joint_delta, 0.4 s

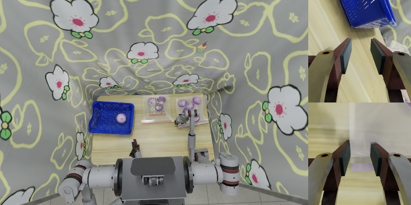R joints 113 -96 -94 -105 -5 127 -1, 361 -232 22, 2 0 -100, 6 -100 1, 28. L joints -34 -94 155 -107 120 71 -149, 213 147 61, 90 22 -38, 44 -44 78, 30. Camera 63 -7 1347, 35 -1 -94, -3 -100 0

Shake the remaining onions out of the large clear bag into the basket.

R515472491389465541556472 L500500500500500500500501
